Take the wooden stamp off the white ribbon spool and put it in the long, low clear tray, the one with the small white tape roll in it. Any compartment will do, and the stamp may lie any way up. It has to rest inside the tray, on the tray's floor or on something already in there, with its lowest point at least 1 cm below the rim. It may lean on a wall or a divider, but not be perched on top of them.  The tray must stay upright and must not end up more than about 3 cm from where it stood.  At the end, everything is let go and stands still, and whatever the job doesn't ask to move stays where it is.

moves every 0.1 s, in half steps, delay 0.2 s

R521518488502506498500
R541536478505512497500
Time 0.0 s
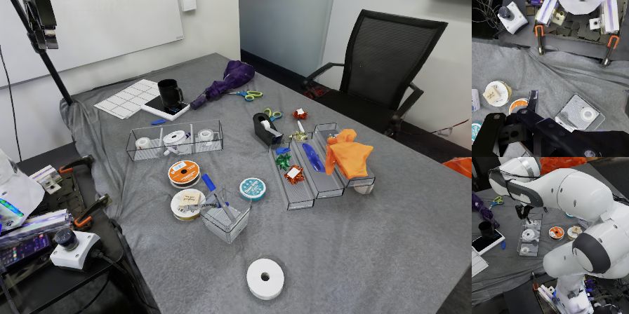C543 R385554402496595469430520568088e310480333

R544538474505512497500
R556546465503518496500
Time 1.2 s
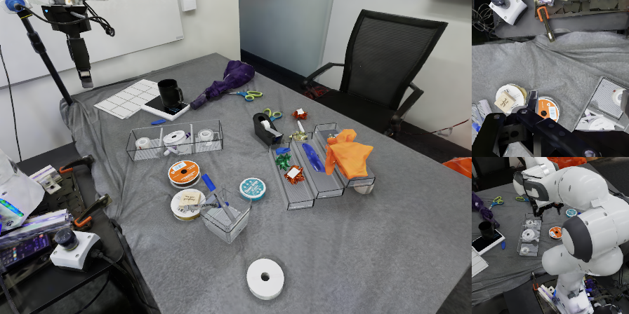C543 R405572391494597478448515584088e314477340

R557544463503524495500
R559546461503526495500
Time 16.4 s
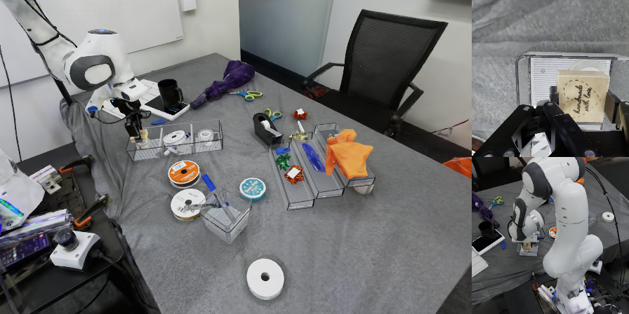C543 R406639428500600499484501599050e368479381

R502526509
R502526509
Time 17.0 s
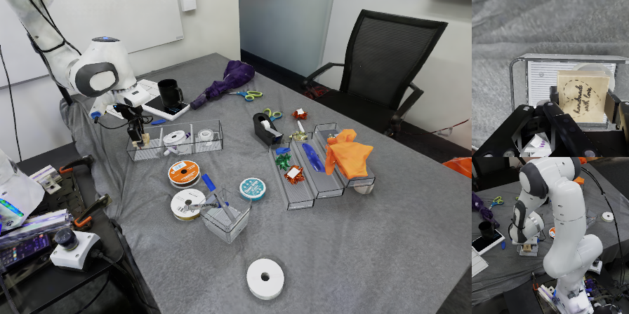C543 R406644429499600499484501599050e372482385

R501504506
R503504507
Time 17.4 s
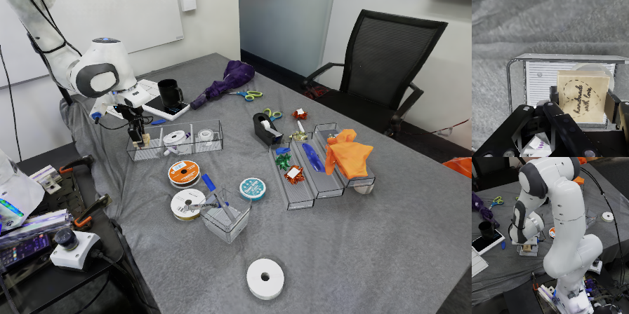C543 R407645429500600499484501599050e372482386

hold
hold
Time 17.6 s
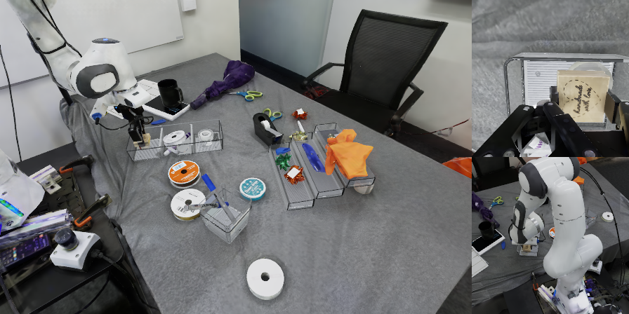C543 R407645430500600500485500599050e372483386

hold
hold
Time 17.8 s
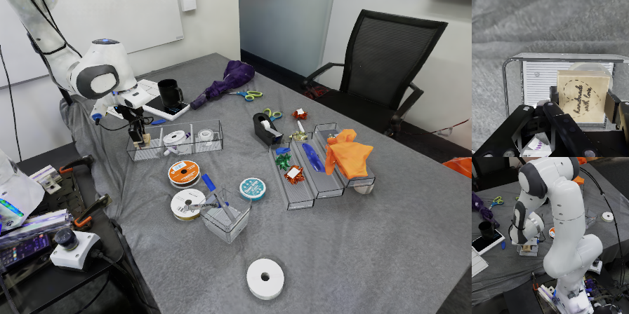C543 R407646430500600500485500599050e373483386

hold
R498496498500498500514
R498496498500498500510
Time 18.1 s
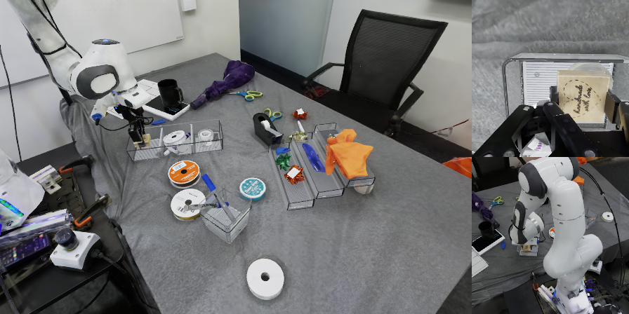C543 R407646430500600500485500599050e373483386

R498494498500498500510
R498492498
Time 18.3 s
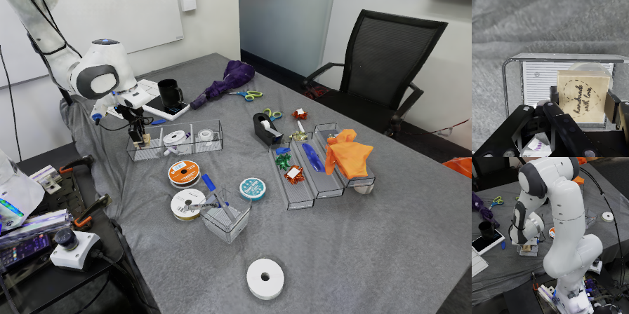C543 R407646430500600500485500599053e373483386

R498480498
R498466498
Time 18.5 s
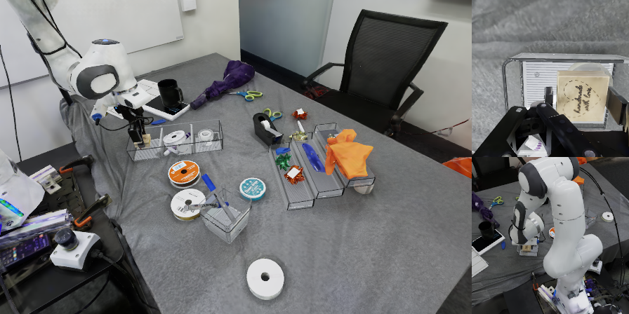C543 R407646430500600500484500599060e373483386

R498440498
R497420495
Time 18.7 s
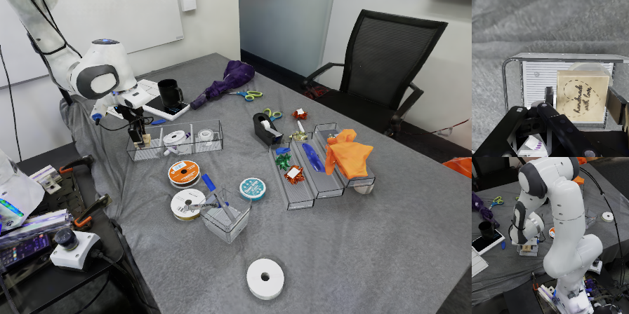C543 R407646430500600500484500599059e373483386

R493394493498500502512
R492378490497498504512
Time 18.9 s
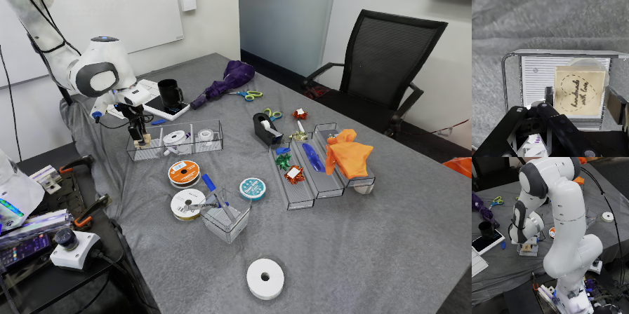C543 R408643431501600501485499599059e371481385

R490372488499498504527
R489374485500496502517
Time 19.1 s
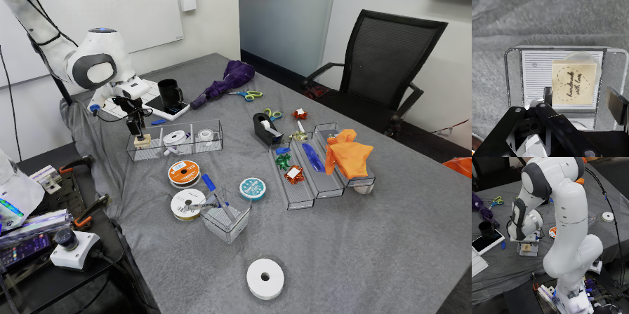C543 R408637431501600500485500599067e367478381

R487408483500496502516
R487444483500496502506
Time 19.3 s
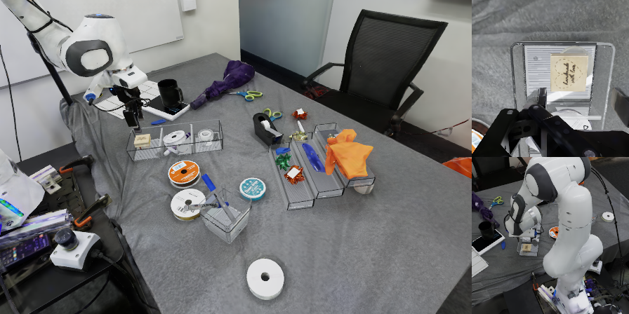C543 R408628432501600500486500599077e360475375

R485474483
R486492487499496506500
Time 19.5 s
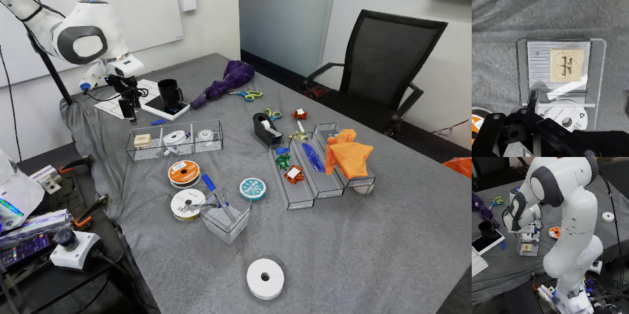C543 R408621431502600500486500599089e355473370

R488498489499496506500
R491496492499496506500
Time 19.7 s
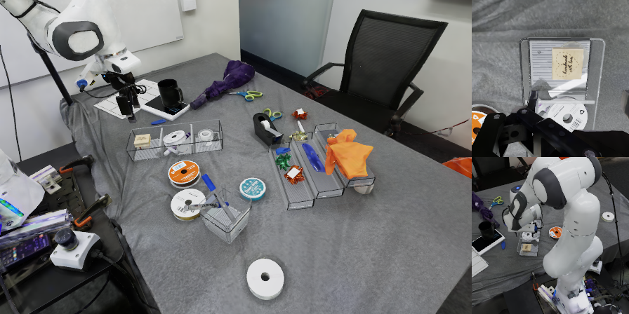C543 R408619431503600500486500599088e353472368

R495494495
R496494497
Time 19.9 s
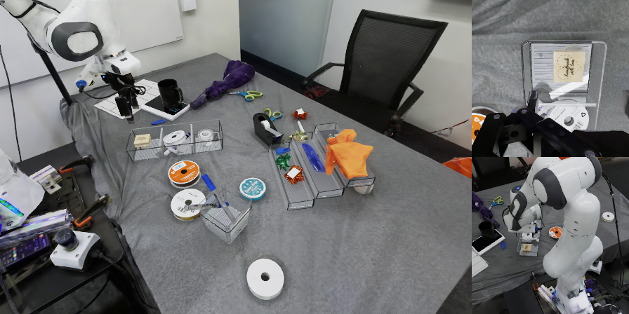C543 R407620430501600500486500599088e352472368

R500494500
R500494502
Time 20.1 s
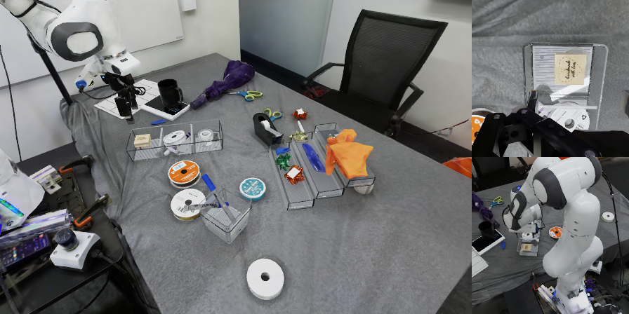C543 R407620429500600500485500599088e352472368

hold
hold
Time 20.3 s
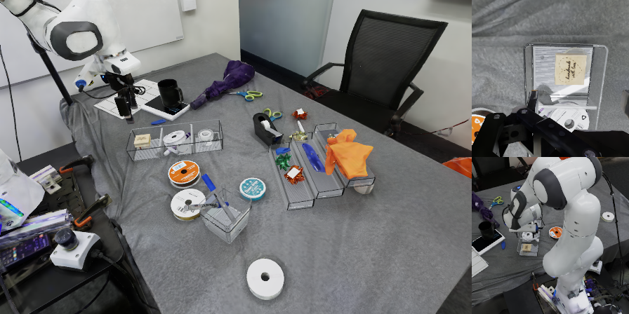C543 R407619429500600500484500599088e352472368

hold
hold
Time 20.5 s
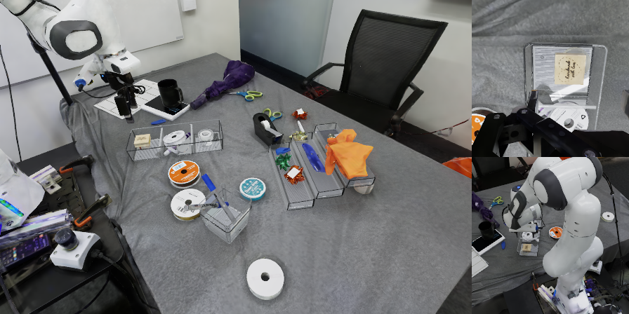C543 R407619429500600500484500599088e351472368

hold
hold
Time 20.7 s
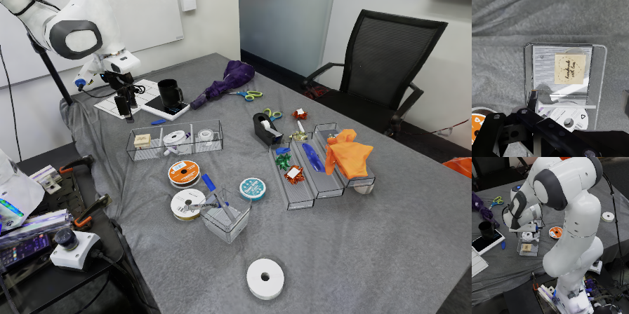C543 R407619430500600500484500599088e351472368

hold
hold
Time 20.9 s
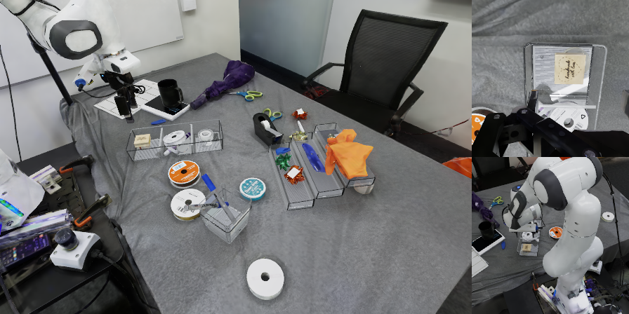C543 R407619430500600500484500599088e351472368

hold
hold
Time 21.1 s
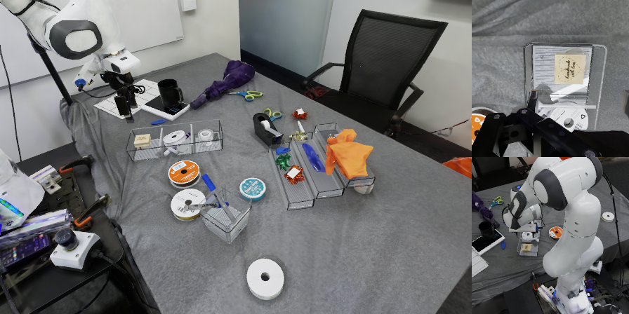C543 R407619430500600500484500599088e351472368

hold
hold
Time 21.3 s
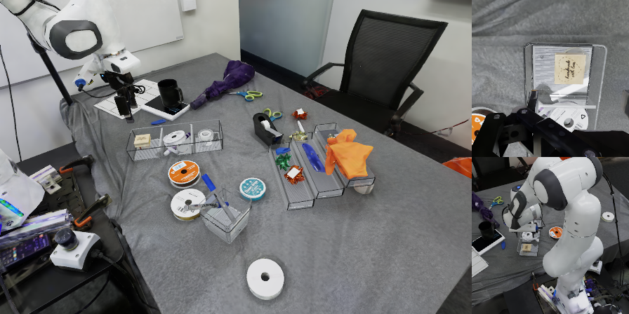C543 R407619430500600500484500599088e351472368

hold
hold
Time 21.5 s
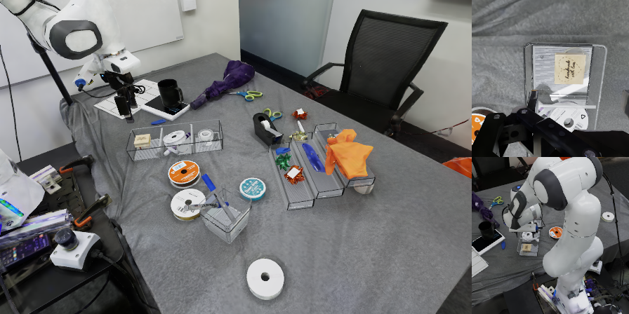C543 R407619430500600500484500599088e351472368

hold
hold
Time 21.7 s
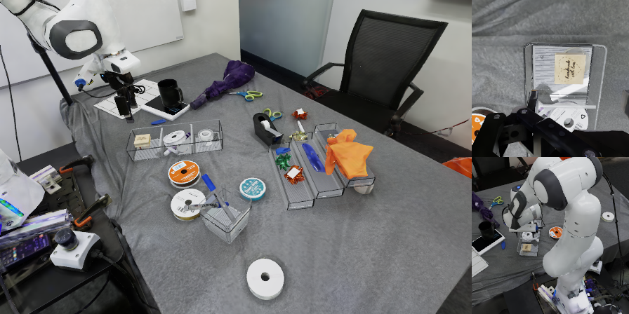C543 R407619430500600500484500599088e351472368

done
